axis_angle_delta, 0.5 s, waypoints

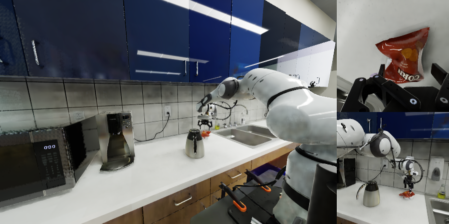R 724 -299 90, 4 -2 -100, 79 61 2, 87. Camera -56 454 437, 92 -38 -13, -39 -92 -4

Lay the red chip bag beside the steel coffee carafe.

position: 0.6 -0.5 -5.3; rotation: -0.16 -0.36 0.92 1.6
